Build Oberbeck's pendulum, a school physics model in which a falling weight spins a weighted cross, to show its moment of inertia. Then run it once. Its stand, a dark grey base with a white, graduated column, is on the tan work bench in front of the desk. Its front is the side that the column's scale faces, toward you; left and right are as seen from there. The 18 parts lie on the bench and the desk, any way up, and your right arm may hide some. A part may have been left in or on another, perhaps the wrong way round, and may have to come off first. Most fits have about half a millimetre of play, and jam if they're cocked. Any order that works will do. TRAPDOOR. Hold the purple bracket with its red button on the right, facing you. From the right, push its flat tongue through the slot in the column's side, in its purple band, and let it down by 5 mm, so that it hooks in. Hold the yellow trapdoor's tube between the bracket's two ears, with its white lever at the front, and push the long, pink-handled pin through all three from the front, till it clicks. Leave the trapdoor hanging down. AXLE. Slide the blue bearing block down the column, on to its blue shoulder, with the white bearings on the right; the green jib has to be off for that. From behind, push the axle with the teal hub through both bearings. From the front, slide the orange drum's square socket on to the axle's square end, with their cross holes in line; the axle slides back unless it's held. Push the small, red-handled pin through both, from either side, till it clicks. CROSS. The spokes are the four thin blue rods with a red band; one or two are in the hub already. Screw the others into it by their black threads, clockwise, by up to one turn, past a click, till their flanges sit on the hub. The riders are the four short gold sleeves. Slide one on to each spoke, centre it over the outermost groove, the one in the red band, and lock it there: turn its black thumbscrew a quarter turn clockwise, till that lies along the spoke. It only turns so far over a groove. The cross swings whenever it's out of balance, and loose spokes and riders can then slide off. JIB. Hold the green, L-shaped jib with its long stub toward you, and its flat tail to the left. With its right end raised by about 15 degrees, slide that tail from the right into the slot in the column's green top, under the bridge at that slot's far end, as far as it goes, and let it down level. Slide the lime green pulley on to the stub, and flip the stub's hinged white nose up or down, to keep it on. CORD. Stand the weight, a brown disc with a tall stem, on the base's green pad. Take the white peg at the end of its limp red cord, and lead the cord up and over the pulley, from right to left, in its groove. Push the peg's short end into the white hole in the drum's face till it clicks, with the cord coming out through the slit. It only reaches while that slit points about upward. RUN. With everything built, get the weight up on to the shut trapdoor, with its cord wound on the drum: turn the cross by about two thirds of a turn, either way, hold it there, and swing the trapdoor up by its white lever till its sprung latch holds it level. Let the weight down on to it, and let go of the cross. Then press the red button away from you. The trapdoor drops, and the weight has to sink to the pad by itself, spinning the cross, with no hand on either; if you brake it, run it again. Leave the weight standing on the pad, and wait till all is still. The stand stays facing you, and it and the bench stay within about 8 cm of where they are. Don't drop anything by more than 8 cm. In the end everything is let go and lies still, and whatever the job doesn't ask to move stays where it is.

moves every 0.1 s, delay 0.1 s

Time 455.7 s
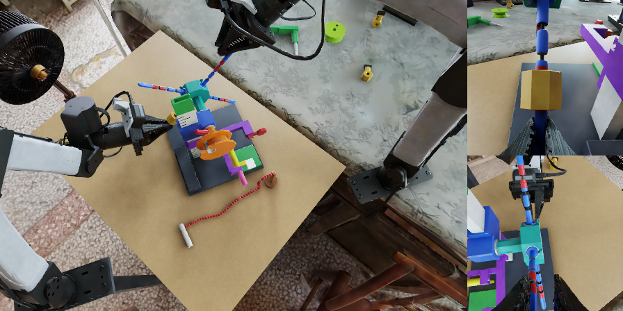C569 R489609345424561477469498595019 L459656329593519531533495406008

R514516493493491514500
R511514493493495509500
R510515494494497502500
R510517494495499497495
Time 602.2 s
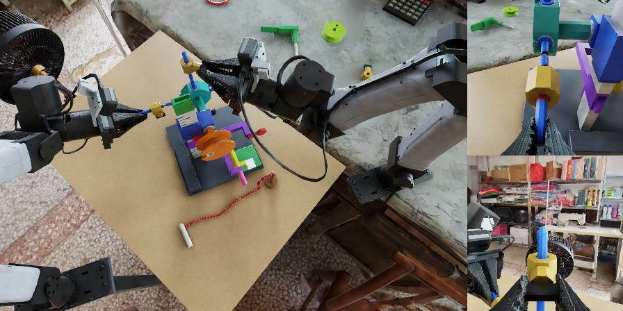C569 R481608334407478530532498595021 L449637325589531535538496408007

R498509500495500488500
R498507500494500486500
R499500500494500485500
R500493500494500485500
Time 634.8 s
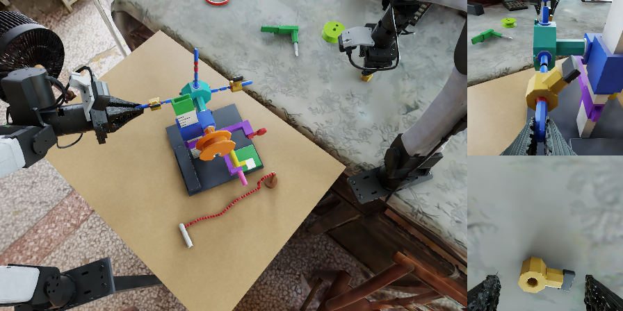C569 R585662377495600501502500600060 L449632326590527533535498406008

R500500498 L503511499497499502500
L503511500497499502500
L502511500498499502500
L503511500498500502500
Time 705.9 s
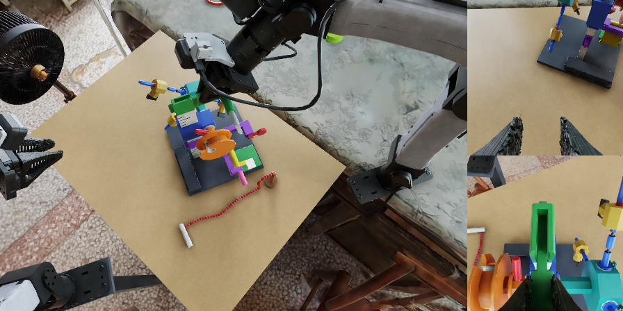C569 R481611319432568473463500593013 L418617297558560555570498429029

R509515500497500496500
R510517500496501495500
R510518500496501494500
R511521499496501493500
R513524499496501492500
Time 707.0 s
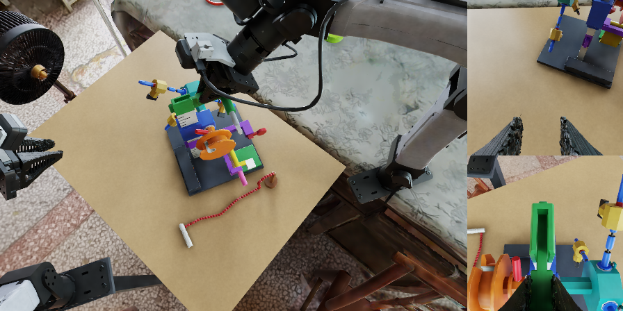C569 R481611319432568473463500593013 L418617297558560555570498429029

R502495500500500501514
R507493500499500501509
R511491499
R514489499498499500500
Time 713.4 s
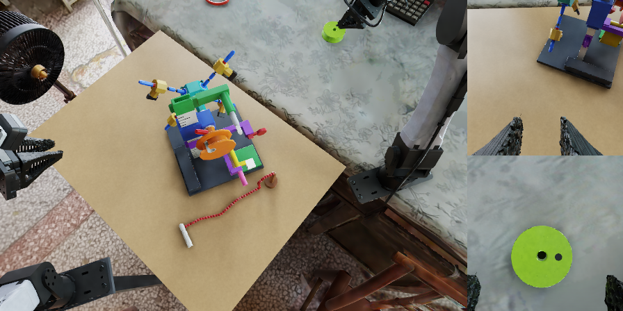C569 R574655415455585527550498587087 L418617297558560555570498429029

R505521495497501500500
R505523494496501500500
R504523494495501500500
R504520493495501500500
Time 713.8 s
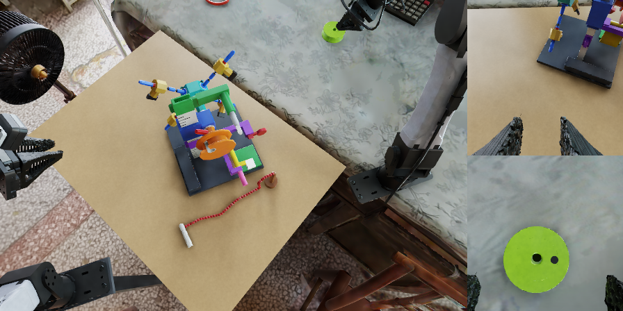C569 R574658416455585528550497587087 L418617297558560555570498429029

R504517492495501500500
R505513492496501500500
R505513491496501500500
R505513491496501500500
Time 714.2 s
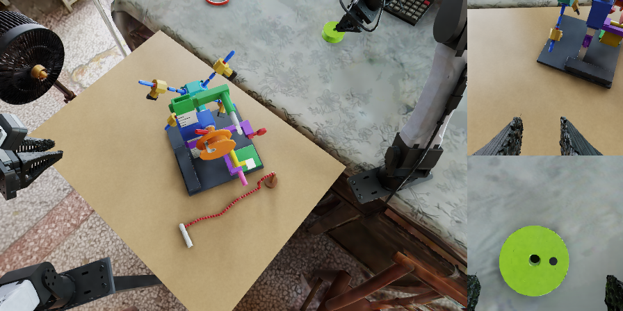C569 R575659416455585528550497587087 L418617297558560555570498429029

R504513490496501500500
R504511491496501500500
R504507495
R503503498
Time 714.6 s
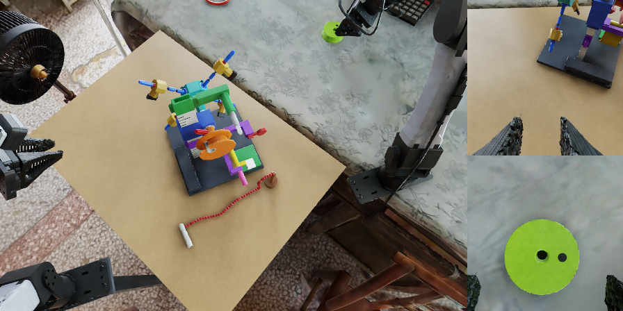C569 R575661414456586526550500587087 L418617297558560555570498429029

R502502499
R500501498
R500501499
hold
R495507504
R492512507501499500500
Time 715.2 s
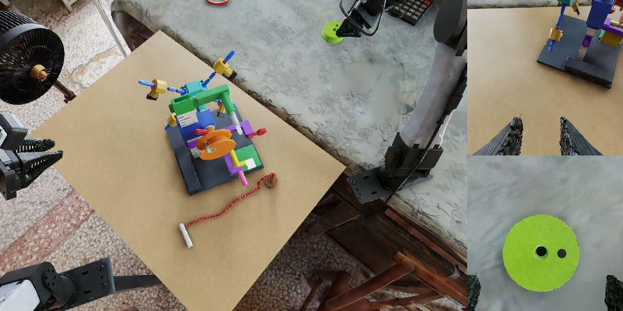C569 R575662414456586525551501586087 L418617297558560555570498429029

R491512508
R491511508
R489509506
R488509505501499501500
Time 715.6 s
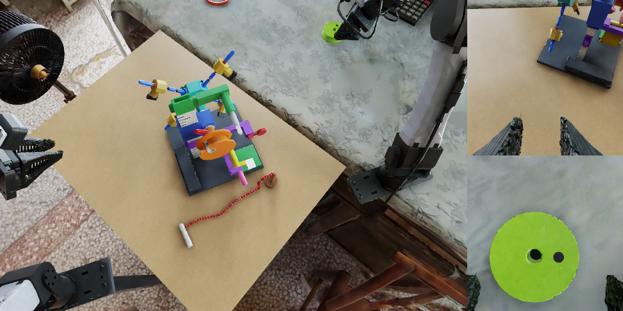C569 R576666415456586525551501586087 L418617297558560555570498429029

R488507504
R489506504
R489504503
R488505503
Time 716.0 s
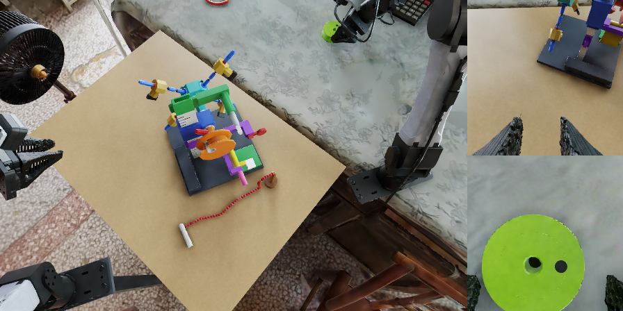C569 R574670416456586525552502586087 L418617297558560555570498429029

R489504502
R489504502500498500500
R490504503
R490502503
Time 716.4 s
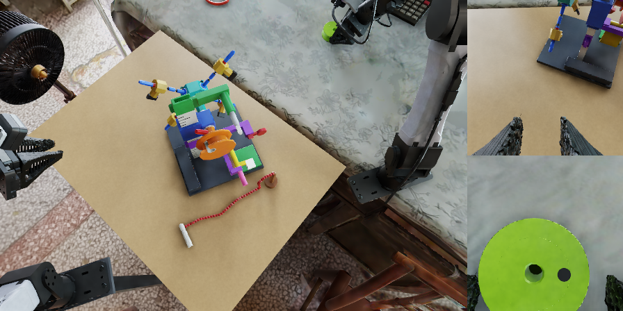C569 R574672416456586524551502586087 L418617297558560555570498429029

R491499504
R492498503
R492498503
R492498503
R492498503
R493498503
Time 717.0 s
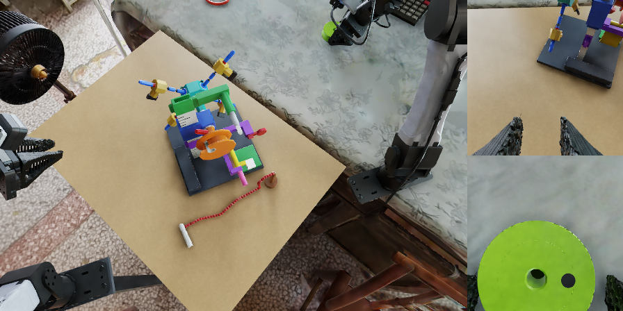C569 R573672416456586524551502586087 L418617297558560555570498429029

R496498503
R499498503
R500498503
R500498503
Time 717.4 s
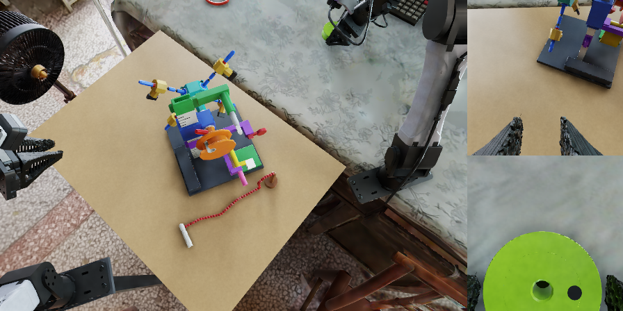C569 R571672416455586524550502586087 L418617297558560555570498429029

R500498502
R500498501
hold
hold
R500498501
R500498501
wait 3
R500499500500500500495
R500499500500500500495
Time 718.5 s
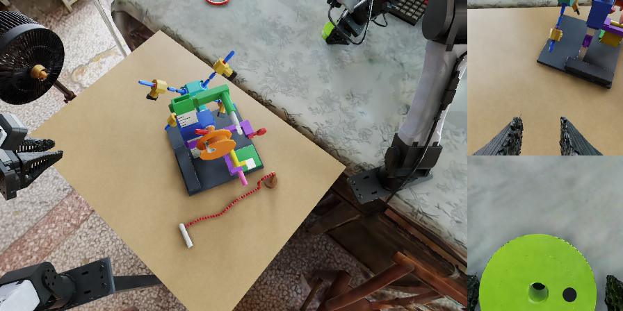C569 R571672417455586524550501586086 L418617297558560555570498429029

R500499500500500500490
R500500499500500500490
R500500499500500500490
R500500499500500500490
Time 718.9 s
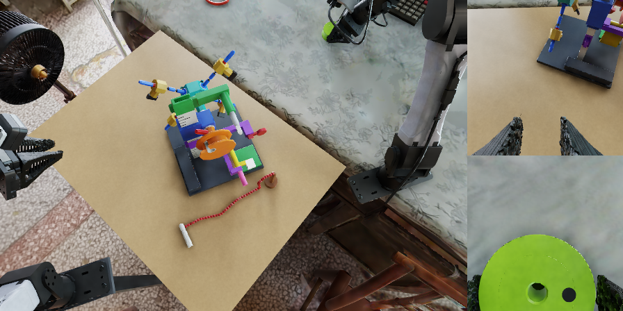C569 R571672417455586525550501586072 L418617297558560555570498429029

R500500499500500500490
R500500499500500500490
R500500499500500500490
R500500499500500500495
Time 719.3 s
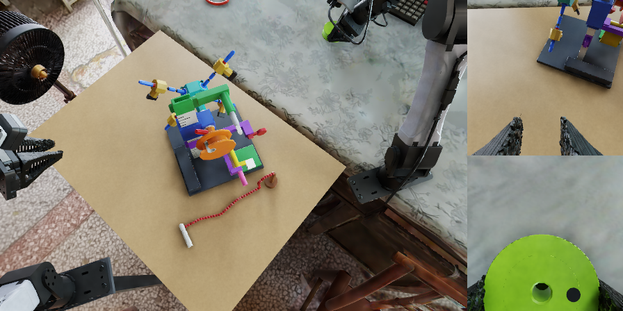C569 R571672417455586525550501586065 L418617297558560555570498429029

R500500499500500500495
R500500499500500500495
R500500499500500500505
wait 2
R500487499
R500474498
R501462497
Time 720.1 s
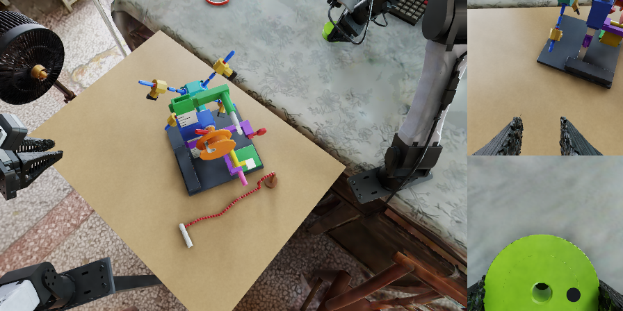C569 R571672417455586524550502586065 L418617297558560555570498429029

R502449498501499499500
R491435506508495495500
R480428512515491491500
R464435509518487488500
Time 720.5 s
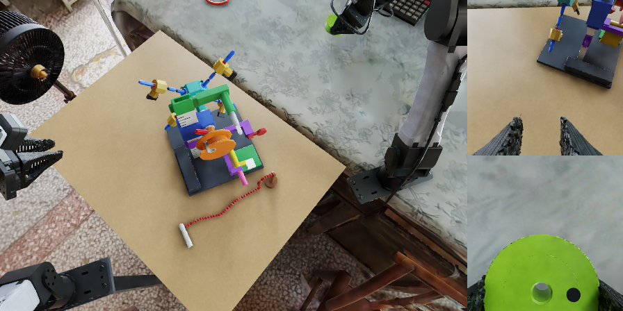C569 R570660418458587526549497587065 L418617297558560555570498429029

R455444504518484487500
R457457498516484487500
R463464497515485487500
R476469499514489489500
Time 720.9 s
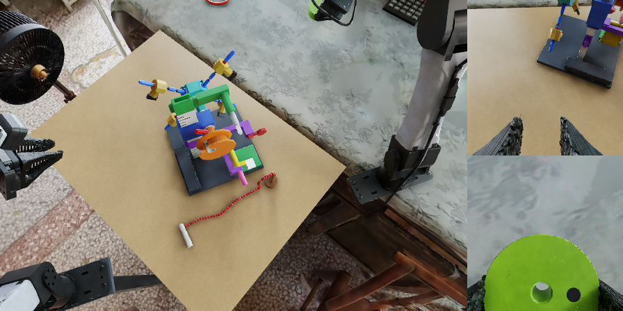C569 R553650416463588530532482593065 L418617297558560555570498429029

R477467499515490490500
R474464498517489490500
R475465499516490491500
R470463498518489492500
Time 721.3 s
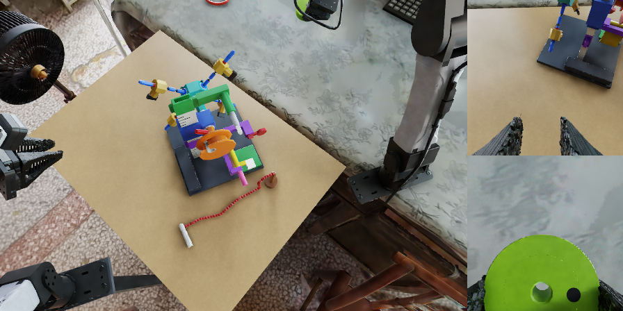C569 R543646413468589533519471594065 L418617297558560555570498429029

R471463498518489493500
R472463500519490493500
R471461497519490494500
R470461496520490494500
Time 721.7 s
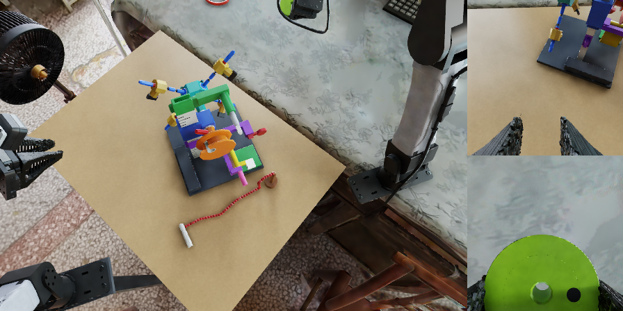C569 R533641410470587538508462592065 L418617297558560555570498429029

R471461496520490495500
R470460494520490495500
R470460492520491495500
R470459491521491496500
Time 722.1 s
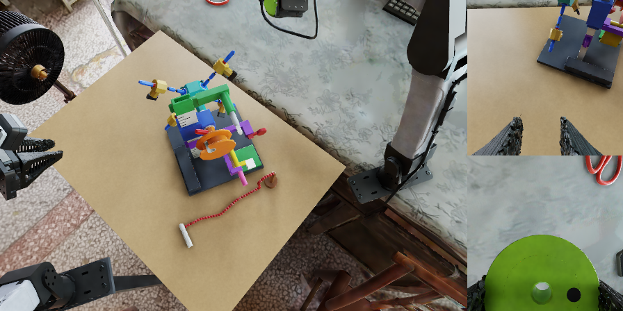C569 R521634405469583546493450586065 L418617297558560555570498429029

R470457489521491497500
R472456488521492498500
R472455488521493498500
R483462495517495499500
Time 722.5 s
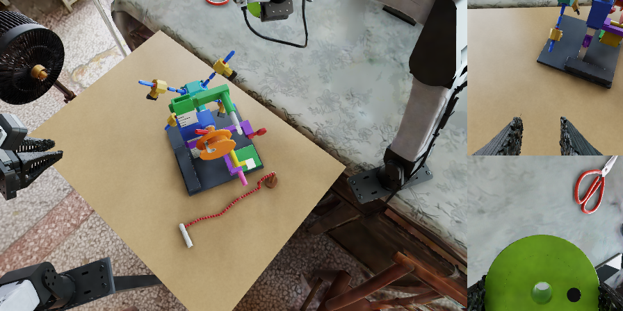C569 R509628398467578553482439578065 L418617297558560555570498429029

R484462494517496500500
R483460492518496501500
R477455485520494501500
R472451479521493502500
